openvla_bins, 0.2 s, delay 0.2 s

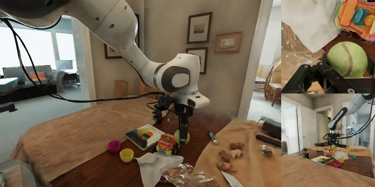R 176 192 580, 3 96 28, 24 -28 93, 64. Camera 443, 0 -96 -27

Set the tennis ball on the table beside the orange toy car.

128 129 129 128 128 128 73
